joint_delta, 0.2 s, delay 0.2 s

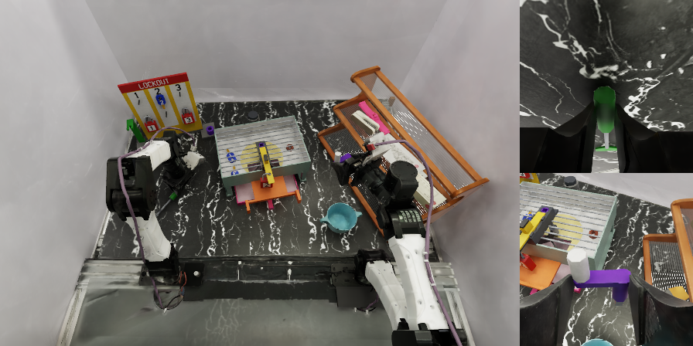R joints 2 36 39 -12 -25 -3, 265 -223 273, 87 46 -15, 47 -88 -1, 57. L joints 2 107 67 -49 2 38, 301 331 15, 3 -4 -100, -58 -82 1, 18. Camera -192 2 962, 51 2 -86, 1 -100 -2

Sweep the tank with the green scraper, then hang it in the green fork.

R459491531461538506459 L484459550428485486482
